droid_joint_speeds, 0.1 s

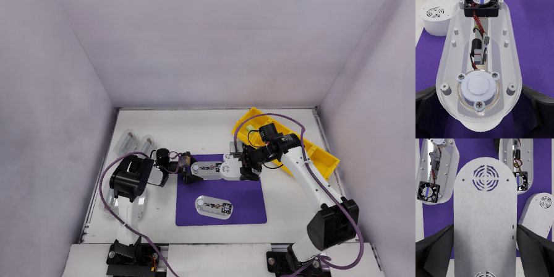R joints 20 95 87 -64 -43 -66, 296 -97 200, -2 72 -69, 100 5 2, 70. L joints -13 126 48 57 73 19, 355 66 33, 6 -99 -10, -100 -6 0, 65. Camera -83 6 989, 55 3 -84, 4 -100 -1

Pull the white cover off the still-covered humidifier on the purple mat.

[0.02, 0.06, -0.58, 0.53, 0.02, -0.01, 0.68, 0.00, 0.00, 0.00, 0.00, 0.00, 0.00, 0.74]
